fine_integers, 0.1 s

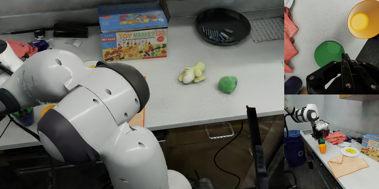R 545 259 93, 14 2 -99, -98 -16 -14, 3. Camera -252 119 1015, 60 -23 -76, -35 -94 0
54512,25930,9298,-23109,19614,-1404,272

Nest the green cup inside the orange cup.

54554,25990,9640,-23120,19629,-1387,40
